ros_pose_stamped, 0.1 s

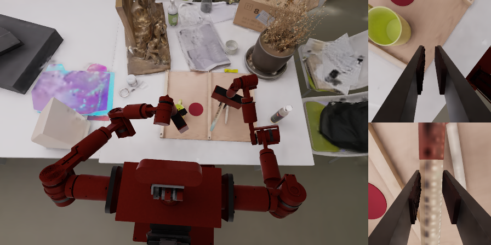R 500 -238 62, 9 3 -100, -36 -93 -6, 21. L 336 0 196, 9 -14 -99, -83 -57 1, 11. Camera -2 -32 1166, 33 1 -94, 6 -100 1
right_pose: {position: {x: 0.5004, y: -0.2385, z: 0.0622}, orientation: {x: -0.982, y: 0.185, z: -0.040, w: 0.025}}
right_gripper: {position: 0.0212}
left_pose: {position: {x: 0.3360, y: 0.0002, z: 0.1964}, orientation: {x: 0.882, y: -0.464, z: 0.074, w: 0.042}}
left_gripper: {position: 0.0110}

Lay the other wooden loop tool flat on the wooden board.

right_pose: {position: {x: 0.5159, y: -0.2892, z: 0.0446}, orientation: {x: -0.991, y: 0.119, z: -0.056, w: 0.011}}
right_gripper: {position: 0.0000}
left_pose: {position: {x: 0.3361, y: 0.0001, z: 0.1964}, orientation: {x: 0.882, y: -0.464, z: 0.074, w: 0.042}}
left_gripper: {position: 0.0105}
